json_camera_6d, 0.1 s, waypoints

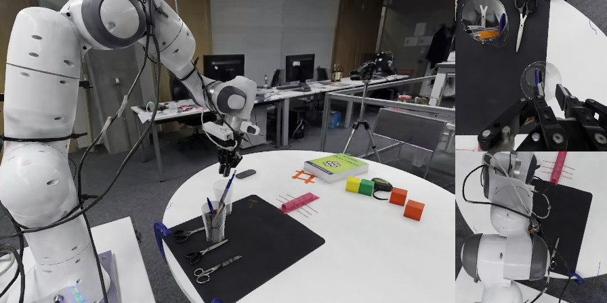R -14 77 937, -23 94 25, -59 -34 73, 24. Camera 579, -3 -93 -37
{"arm": {"position": [-0.014, 0.077, 0.937], "rotation": [-0.771, -0.018, -0.636, -0.593, -0.343, 0.729], "gripper": 0.024}}

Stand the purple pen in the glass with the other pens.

{"arm": {"position": [-0.045, 0.078, 0.883], "rotation": [-0.844, 0.120, -0.522, -0.536, -0.221, 0.815], "gripper": 0.024}}
